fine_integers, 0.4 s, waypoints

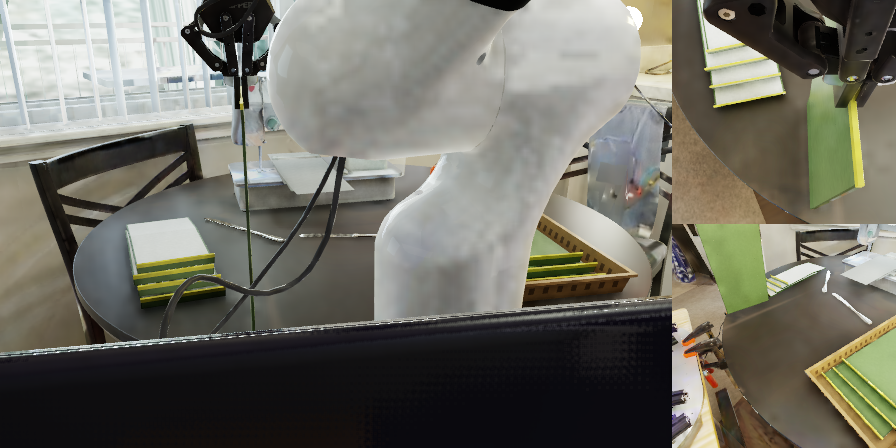R 336 145 325, -1 0 -100, 0 -100 0, 4. Camera -407 143 433, 93 -14 -34, -15 -99 0
33635,14508,32459,31407,-21,-200,370

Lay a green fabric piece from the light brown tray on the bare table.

33370,2607,22250,31396,-3,57,6
